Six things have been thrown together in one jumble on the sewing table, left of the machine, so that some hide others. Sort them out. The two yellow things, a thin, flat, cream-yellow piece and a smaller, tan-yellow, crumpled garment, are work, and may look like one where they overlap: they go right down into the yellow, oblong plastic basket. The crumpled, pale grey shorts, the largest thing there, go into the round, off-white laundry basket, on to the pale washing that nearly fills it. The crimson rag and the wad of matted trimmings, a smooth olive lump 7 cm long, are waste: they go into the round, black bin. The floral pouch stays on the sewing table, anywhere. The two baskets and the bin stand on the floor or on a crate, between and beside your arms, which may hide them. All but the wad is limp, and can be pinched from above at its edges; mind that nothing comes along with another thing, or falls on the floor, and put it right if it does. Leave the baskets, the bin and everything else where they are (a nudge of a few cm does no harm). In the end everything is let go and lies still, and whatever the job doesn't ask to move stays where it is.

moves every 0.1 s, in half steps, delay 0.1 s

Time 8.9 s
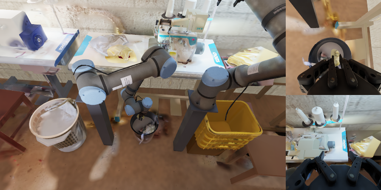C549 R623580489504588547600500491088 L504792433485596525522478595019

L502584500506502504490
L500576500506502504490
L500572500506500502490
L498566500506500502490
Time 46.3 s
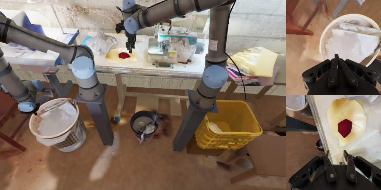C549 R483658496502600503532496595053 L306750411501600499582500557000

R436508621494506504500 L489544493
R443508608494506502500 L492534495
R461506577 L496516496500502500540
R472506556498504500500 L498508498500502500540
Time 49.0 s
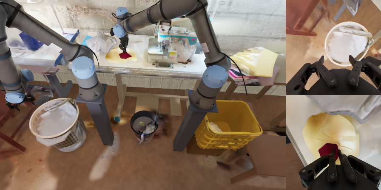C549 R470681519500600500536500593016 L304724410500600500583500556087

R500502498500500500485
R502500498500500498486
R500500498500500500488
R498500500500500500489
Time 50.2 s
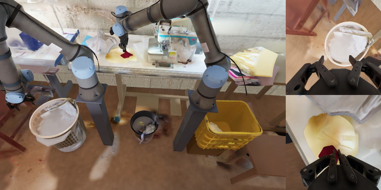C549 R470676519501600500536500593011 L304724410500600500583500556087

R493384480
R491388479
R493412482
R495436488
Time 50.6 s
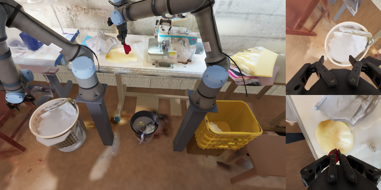C549 R469656515501600500536500593011 L304724410500600500583500556087

R498470494
R498484496
R500496500
R500496500
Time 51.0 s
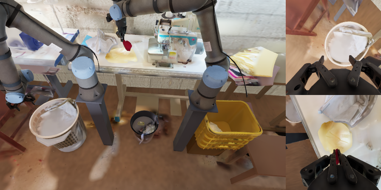C549 R468653514501600500536500593011 L304724410500600500583500556087

R500496500
hold
hold
hold
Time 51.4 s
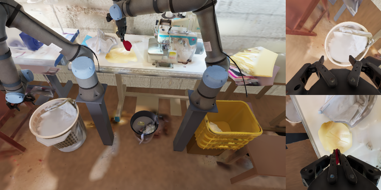C549 R468652514501600500536500593010 L304724410500600500583500556087

hold
hold
hold
hold
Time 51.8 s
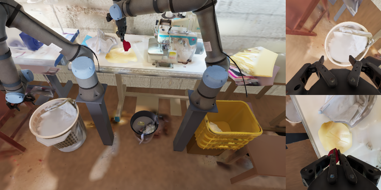C549 R468652514501600500536500593010 L304724410500600500583500556087

hold
hold
hold
hold
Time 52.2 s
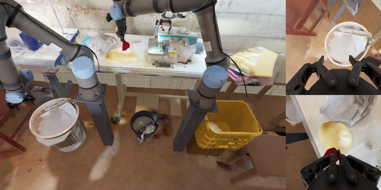C549 R469652514501600500536500593010 L304724410500600500583500556087

hold
hold
hold
hold
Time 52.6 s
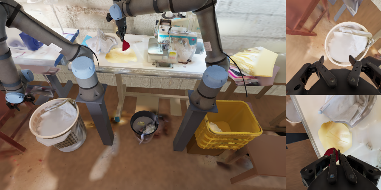C549 R468652514501600500536500593010 L304724410500600500583500556087

hold
hold
hold
hold
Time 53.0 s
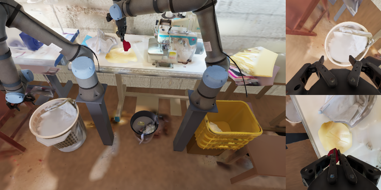C549 R468652514501600500536500593010 L304724410500600500583500556087

hold
hold
hold
hold
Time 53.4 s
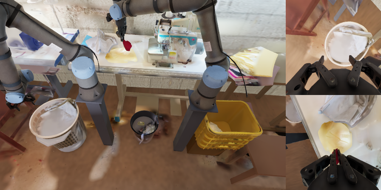C549 R469652514501600500536500593010 L304724410500600500583500556087

hold
hold
hold
hold
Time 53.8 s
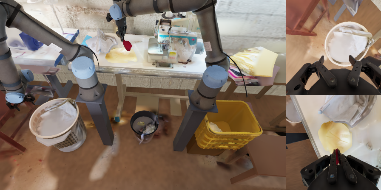C549 R469652514501600500536500593009 L304724410500600500583500556087

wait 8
R505500482
R507500461
R515502419500498500491
R519504390
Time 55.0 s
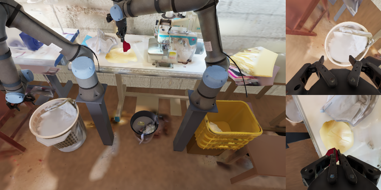C549 R469652510500600500536500593009 L304724410500600500583500556087

R525504360500496500492
R526506350
R529512342500496500492
R529518342502496500492
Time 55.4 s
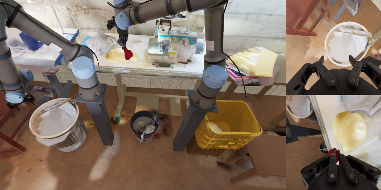C549 R474653481500600500534500594009 L304724410500600500583500556087

R534538349502494500492 L505488514500502498500
R536556357 L512478527
R540592381500496500492 L526452554500506500500
R541614399 L535436572502508500500
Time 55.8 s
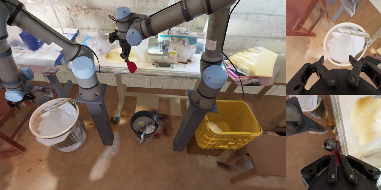C549 R481662454500600501532499595009 L306721414501600500583499555087

R543638427502496500492 L545416595502512500500
R544648443 L549408605502512498500
R543654461502496498492 L554404613502514498500
R542656467 L556404611502512498500
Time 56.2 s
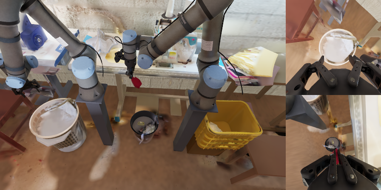C549 R487685443500600502530498595009 L314707430502600501587498549087

R542658473500496498492 L558408612504514498500
R545660477 L560408612504514498500
R545660483500496498492 L562412614506514496494
R545660485 L564414614506512496494
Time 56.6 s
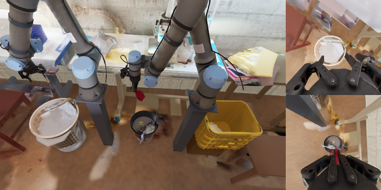C549 R495717438500600502528498596008 L327689454505600503591494541087

R545660489 L566418616508512493493
R546660493 L570422618508514493500
R546660497 L574430619509514491500
R544658499 L578436619511514491500
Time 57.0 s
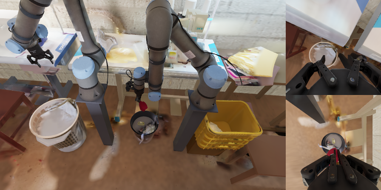C549 R501742437500600502527498596008 L338676472510599507594489534080

R542650501 L582442619513512489500
R540644503 L586446618513512489500
R538630503 L590450618511512489494
R538622503 L594454618511510489494
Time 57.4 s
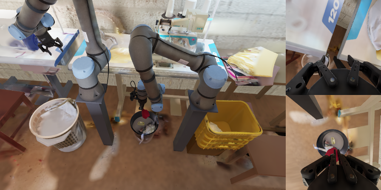C549 R509773437500600502527498596008 L356665497519597514595478524080

R534608504 L600460614508510493493
R532602506498502500492 L604464611506508498500
R528590504 L608470609500508506500
R526584504 L608474609497506510500
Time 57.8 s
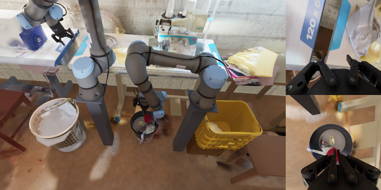C549 R514791438500600502528499596008 L374658517522596516595475518072

R524574504 L611480605491506515500
R527570508 L611480603489506515500
R525564510 L613482603487504517500
R523560510 L613484603487504519500
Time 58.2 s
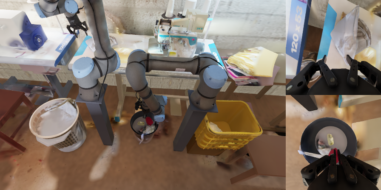C549 R517803439500600502528499596008 L393655534514598510598484516072

R520552507 L604488589487504519500
R520546503 L592488580487504517500
R514528501500500498540 L566492556491502513500
R508512501500500498540 L547494541495502508500
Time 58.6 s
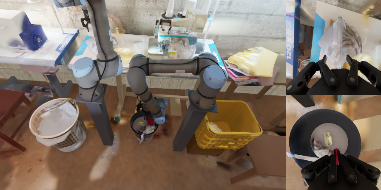C549 R519812440500600502528499596008 L412653552502600501599498514072

R506502500500500498540 L521498517
R504500500500500500528 L509498507
R502500500500500500515
hold
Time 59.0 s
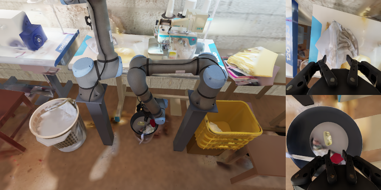C549 R520812440500600501528499596047 L415653554501600500599499513072

R504500500
hold
hold
hold
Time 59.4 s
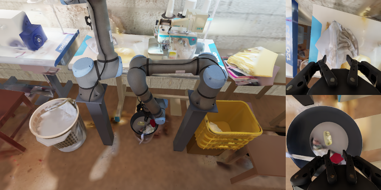C549 R520812440500600501528498596048 L415653554501600500599499513072

hold
L500514500
L500528500
L500558500500498502500
L500576498
L500582498498496500500
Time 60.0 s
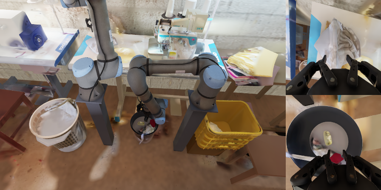C549 R520812440500600501527498596048 L415661554500600501599500514072

L498572498
L498554500
L498540500
L500530502
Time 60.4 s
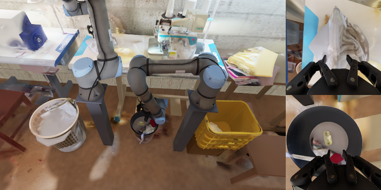C549 R520812440500600501527498596048 L415671554500600500599500515072

L500528500
L500518500500500500460
L500510500500500500460
L500504500500500500460
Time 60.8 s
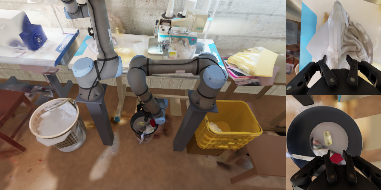C549 R520812440500600501527498596048 L415675554500600500599500515056

L500504500500500500460
L500502500500500500460
L500502500500500500467
L500502500500500500470
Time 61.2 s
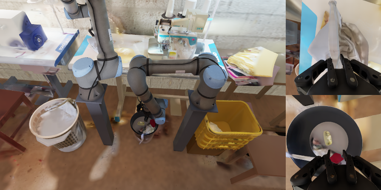C549 R520812440500600501527498596048 L415675554500600500599500515030

L500502500500500500471
L500502500500500500471
L500500500500500500471
L500484500
L500466500
L477446486505500492490
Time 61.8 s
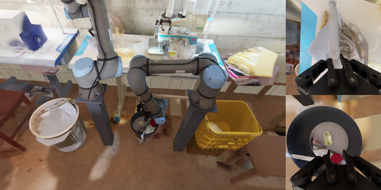C549 R520812440500600501527498596048 L415674553500600500599500515029

L452438471513500483490
L422442449520500473490
L412450442524500466490
L408446438526500464490
